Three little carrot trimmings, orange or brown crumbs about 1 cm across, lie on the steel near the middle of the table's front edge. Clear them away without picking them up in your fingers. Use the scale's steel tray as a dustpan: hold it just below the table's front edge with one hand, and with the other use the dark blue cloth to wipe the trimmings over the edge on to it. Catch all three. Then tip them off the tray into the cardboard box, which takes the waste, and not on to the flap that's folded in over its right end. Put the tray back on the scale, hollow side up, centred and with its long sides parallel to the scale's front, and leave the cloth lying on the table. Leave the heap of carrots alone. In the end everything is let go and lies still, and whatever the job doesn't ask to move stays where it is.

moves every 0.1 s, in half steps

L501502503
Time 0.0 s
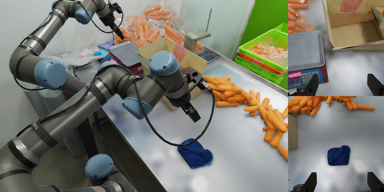C544 R547646375542588522544502410087 L469647535544588520544498410088

L503508511503504499500
L504516524504508500500
L508526537505512499500
L508534549508516498500
L509542559511520497500
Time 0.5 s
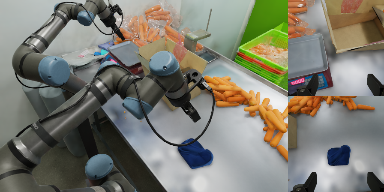C544 R547646375542588522544502410087 L470651542546586520537502407088

L505548569514522497500
L504556575515524498500
L498564581518526497500
L495570581521530496500
L489574584523532497500
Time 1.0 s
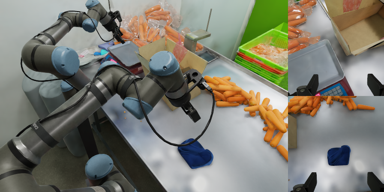C544 R547646375542588522544502410087 L470665559553582522517515403088

L484576581527532498500
L477578580529532499500
L473580575532532498500
L468582572533532499500
L463582564535532500500
